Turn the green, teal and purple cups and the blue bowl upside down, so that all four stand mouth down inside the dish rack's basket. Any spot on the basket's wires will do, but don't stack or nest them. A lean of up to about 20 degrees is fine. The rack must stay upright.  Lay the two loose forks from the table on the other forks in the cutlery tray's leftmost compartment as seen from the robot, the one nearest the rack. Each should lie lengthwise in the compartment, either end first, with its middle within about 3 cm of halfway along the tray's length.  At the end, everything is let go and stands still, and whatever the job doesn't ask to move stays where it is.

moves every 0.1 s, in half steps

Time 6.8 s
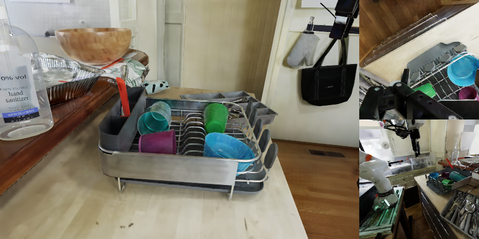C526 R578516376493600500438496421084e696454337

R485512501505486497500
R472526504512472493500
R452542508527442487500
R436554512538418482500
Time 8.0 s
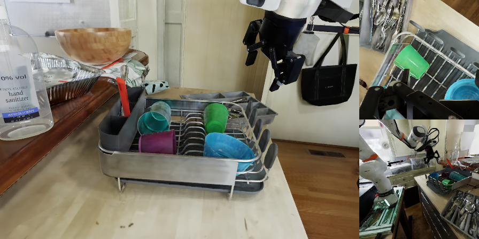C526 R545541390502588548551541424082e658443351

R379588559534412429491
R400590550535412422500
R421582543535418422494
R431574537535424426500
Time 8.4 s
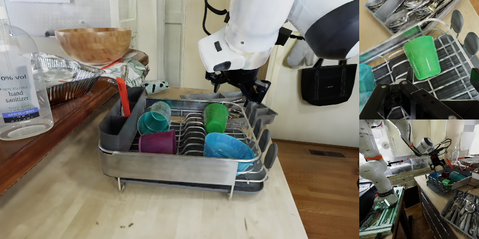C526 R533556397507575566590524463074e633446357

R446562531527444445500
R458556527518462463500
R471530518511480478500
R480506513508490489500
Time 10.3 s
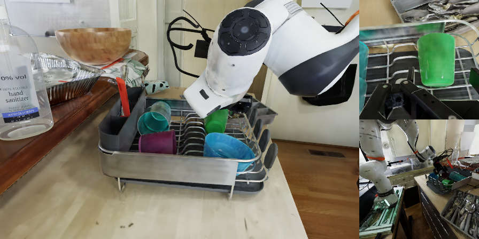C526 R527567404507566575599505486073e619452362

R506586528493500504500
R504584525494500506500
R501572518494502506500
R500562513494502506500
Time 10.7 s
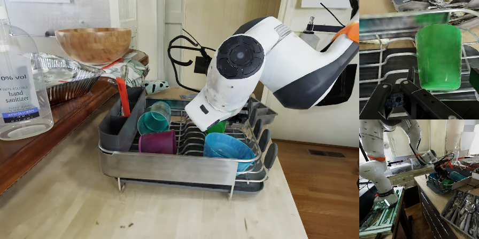C526 R528577408507566574599504487073e615455364

R499548507494502506500
R497534506495502507500
R496524502495502507500
R496518500495502507500
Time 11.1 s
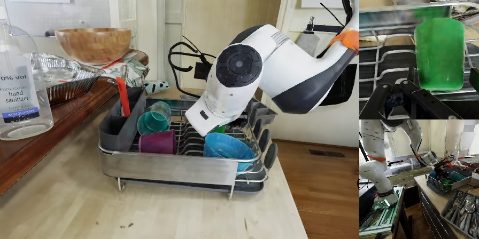C526 R528580408507567574599504487073e613456365

R496518500495502507460
R496518502495502507460
R498516501496502505460
R503512501497502504460
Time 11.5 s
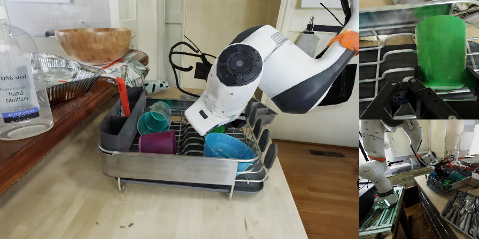C526 R528580409506567574599506487059e613456365

R502512499496502502460
R502514499496500502460
R501486488493502504460
R498458479490502507490
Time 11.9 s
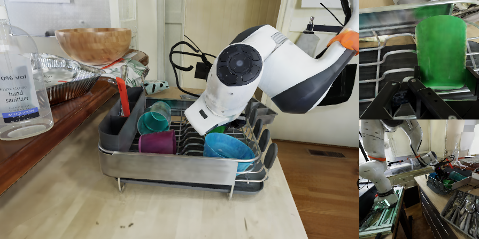C526 R528580409506568573599507486059e614455365

R498444467472506524490
R500432459456508540490
R507428458443510554490
R515426456437510559490
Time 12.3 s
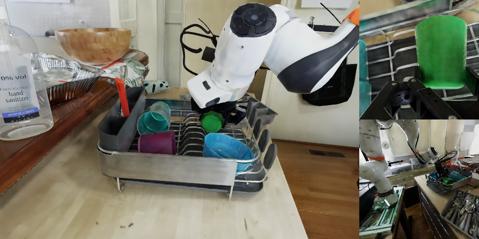C526 R524574404493583556594523476059e624450365

R528434460433514557490
R536444465430516552490
R536456467436516541490
R531464477451512531490
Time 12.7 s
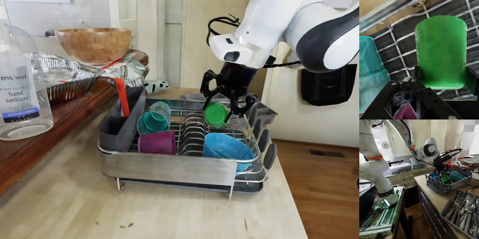C526 R526568399474593525583535456058e637445362

R526470477457510526490
R522476477464506522490
R520476473459506520490
R515478474462504518490
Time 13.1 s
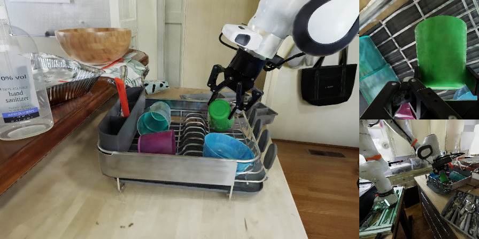C526 R528565398465593509576534444058e642444360

R516474471454506520490
R513478470460504515490
R513474466445504516490
R509468461431506519490
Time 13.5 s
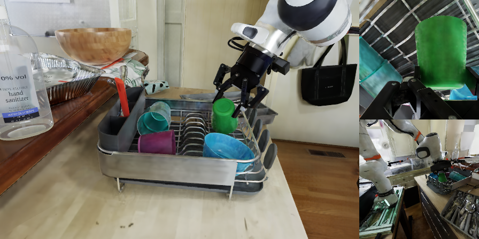C526 R531564397457590488568523430058e645443361

R502466462423506521490
R495464469422506524490
R488490474442502520490
R484520479463500516490
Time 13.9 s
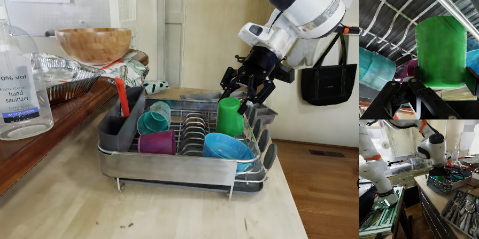C526 R533562394449578463562504422058e646443363

R482524483481496510490
R479516482489494508490
R480502484494492506490
R485500485494494506490
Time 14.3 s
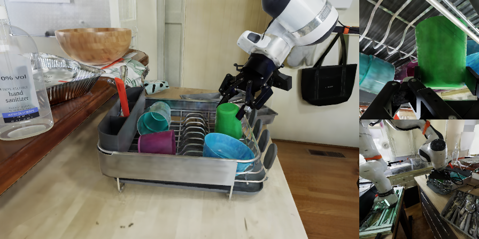C526 R532565394447574459561500421058e642444365

R488496486497494506490
R488494486497494506490
R487492489497494506490
R489492492498496505490
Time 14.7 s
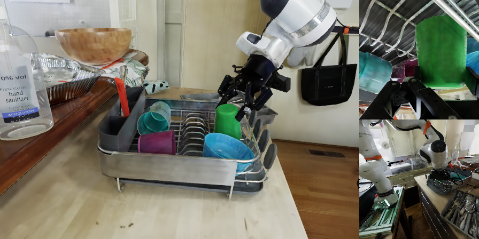C526 R531565392447573456563500422058e641445366

R492494498
hold
hold
hold
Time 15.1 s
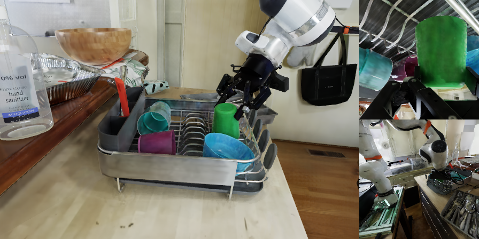C526 R531564392446572456564500423058e640445366

hold
R499518498
R497534499
R497546499
R497552499
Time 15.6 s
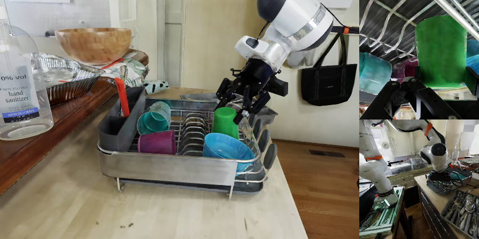C526 R531568392446571455564500423058e638445366

R498540501
R496526502
R496512502
R498510501
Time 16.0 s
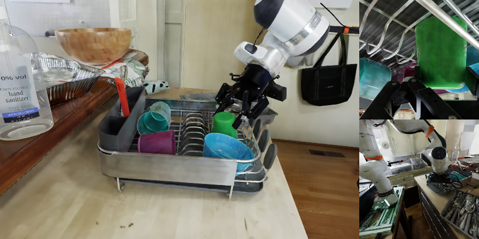C526 R530571392446571455564500423058e636446367

R498508501503500496515
R498506501503500496515
R498506501503500496515
R500504500503500496509
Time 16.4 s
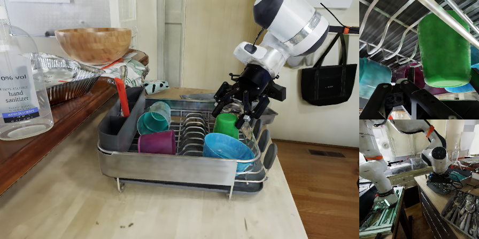C526 R530571392446571455564500423073e636446367

R513486511
R527470520
R541444530495508491500
R555420534488516486500
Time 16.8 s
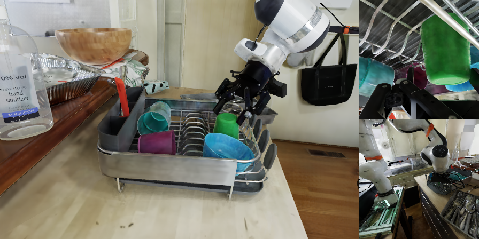C526 R532568395446572456563499422073e638446367

R540408528465544469500
R525410521452564458500
R515434508457558459500
R476460515451566451500
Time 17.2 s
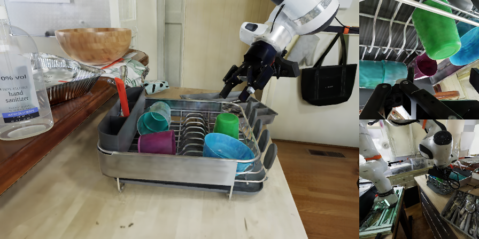C526 R534556399446571455538473412073e644444366

R443480529442578443500
R412494543432588432500
R392506552427594428500
R383520557428594425506
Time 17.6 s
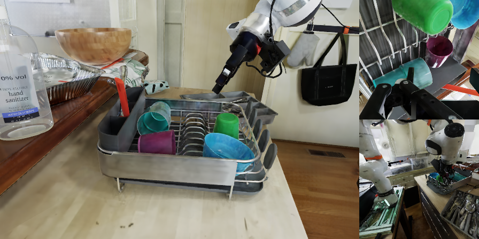C526 R524552403446571454495443418073e639445368

R412526543448568442506
R408530545448570442500
R402532546442578436500
R389532551434590429500
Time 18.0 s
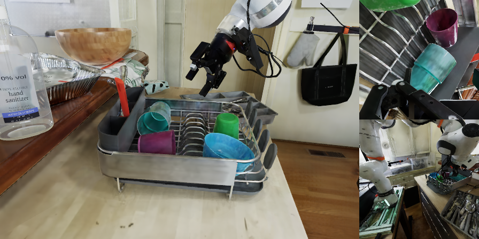C526 R511555410448571453450430449079e626451373

R385534553434590429505
R388538554437588430505
R410548540452566444500
R432554526468546458500
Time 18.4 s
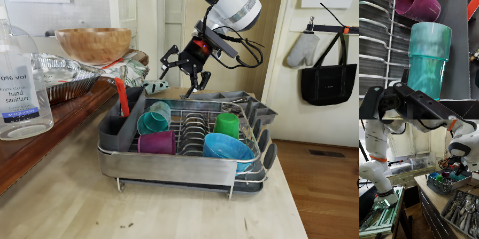C526 R494560416450572451417444502084e611461379

R459542513483526473500
R479524507490516482500
R490508503494510489500
R496498502495506491500
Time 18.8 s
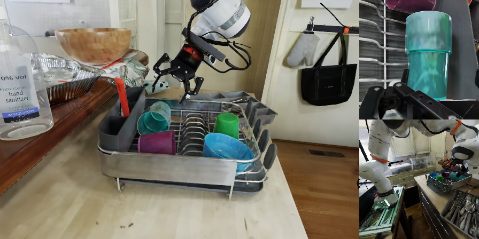C526 R490564417451573451414450511084e606466381

R498496501496506493500
R501496502498504492500
R503500501499504494500
R503502501
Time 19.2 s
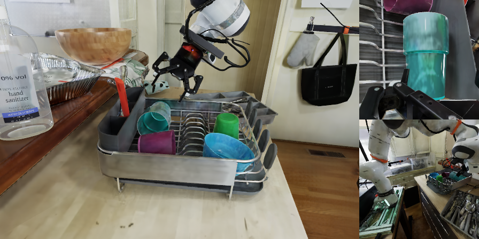C526 R489563417452573451414452513084e606466381

R503504501
R503504501
hold
hold
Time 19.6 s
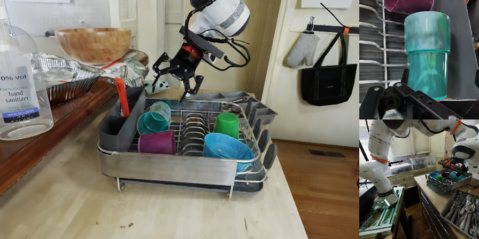C526 R490564417452573451413453513084e606466381

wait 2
R492518493503498501500
R486538487504498500500
R479558482506498499500
R473570483507500501500
R469568485506500503500
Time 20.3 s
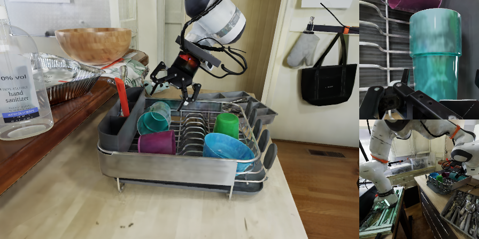C526 R488571414455575452412455512084e603468380

R470560487505500504500
R472548490504500507500
R474538494502500508500
R478524496503502510500
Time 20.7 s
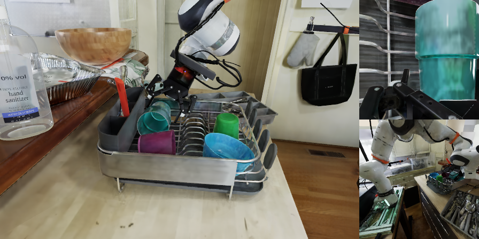C526 R486579412457576452411456511084e599472380

R479512500503502510500
R485502501503502510500
R488496502502500508500
R488496502502500508460
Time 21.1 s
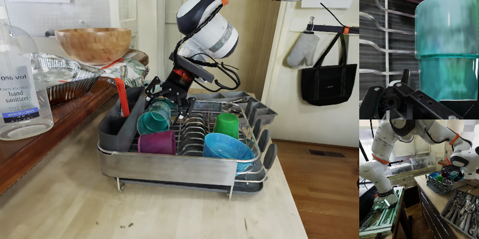C526 R485580412456576453411456511083e599473380

R489500501502500508460
R491500500502500508460
R494502501501500506460
R493502499501500506460
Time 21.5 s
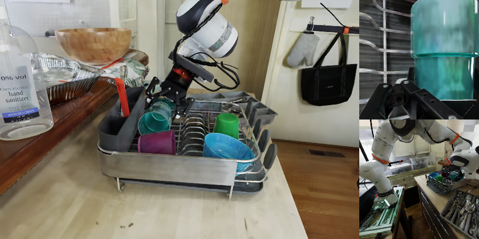C526 R485580412456576453411455511072e599473380

R493504499501500506460
R501476493501500506490
R508448489502500508490
R525416484509484520490
R548386479515468533490
